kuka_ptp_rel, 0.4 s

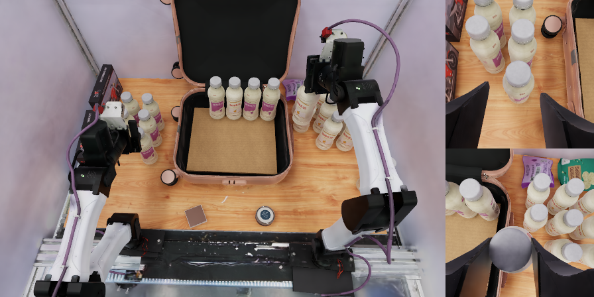R joints 10 90 105 -45 0 0, 430 -226 353, 85 16 -51, 19 -98 0, 40. L joints 3 38 44 -28 0 1, 264 322 247, 92 5 -39, 5 -100 -1, 57. Camera -189 -25 961, 51 6 -86, 10 -100 -2

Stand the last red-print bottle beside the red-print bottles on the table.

R: PTP_REL {A1 -3.91, A2 -4.72, A3 -24.70, A4 20.08, A5 0.39, A6 0.03}
R: GRIP(24.5)
L: GRIP(56.5)
